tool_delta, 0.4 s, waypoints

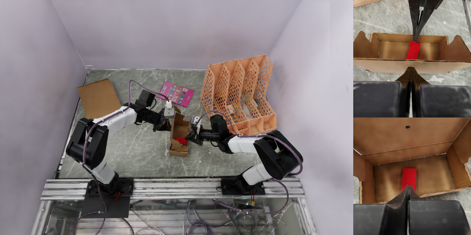R 85 881 421, -89 39 23, 25 0 97, 0. L 3 826 440, 87 48 -10, -8 -5 -100, 0. Camera 943, 3 85 52, 100 -4 0

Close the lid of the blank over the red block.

R499500500500500500500 L529500499500504502500
